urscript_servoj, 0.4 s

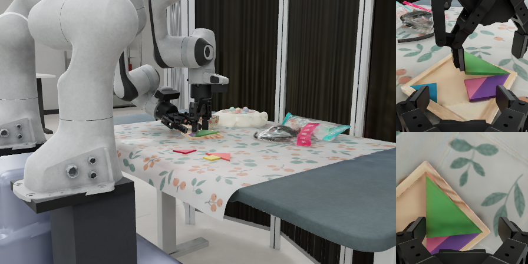R joints 20 29 4 -122 -5 146 45, 503 -20 30, -7 -3 -100, -89 -46 7, 82. L joints -13 40 13 -124 -101 107 116, 528 54 22, 21 -90 -37, -97 -23 0, 77. Camera -347 -1045 280, 62 76 -19, 77 -63 0
servoj([0.3481, 0.5009, 0.0782, -2.1296, -0.0795, 2.5511, 0.7920]) # right
rq_move(10) # right
servoj([-0.2339, 0.7048, 0.2353, -2.1643, -1.7679, 1.8688, 2.0207]) # left
rq_move(25) # left

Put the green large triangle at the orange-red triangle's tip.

servoj([0.3404, 0.4758, 0.0936, -2.1475, -0.0923, 2.5328, 0.7069]) # right
servoj([-0.2406, 0.7242, 0.2377, -2.1564, -1.7701, 1.8901, 2.0260]) # left
